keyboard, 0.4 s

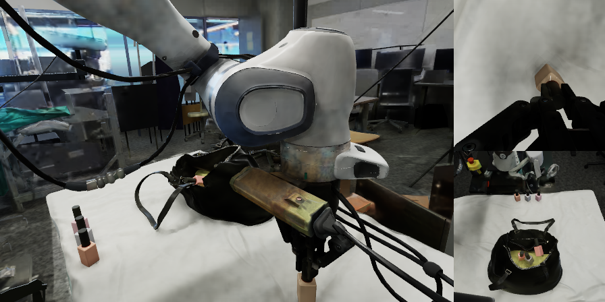R 111 318 343, 0 100 0, -56 0 83, 17. Camera 395, -2 32 95, 100 5 0

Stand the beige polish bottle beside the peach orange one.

> a52 r18 w10 x17
